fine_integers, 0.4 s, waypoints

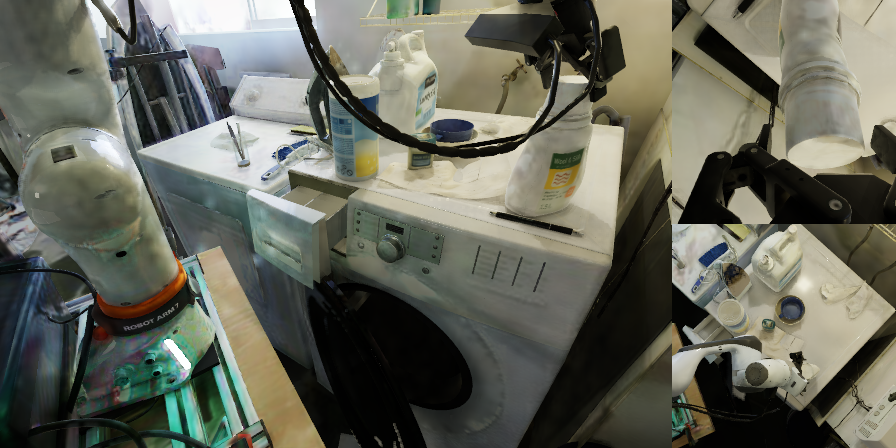R 677 -206 204, 47 -15 -87, 30 95 0, 84. Camera 89 -482 354, 38 73 -57, 86 -51 -8
67655,-20579,20415,3998,25974,-1103,8400

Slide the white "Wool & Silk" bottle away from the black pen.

68027,-20699,20292,3868,25960,-1077,8366
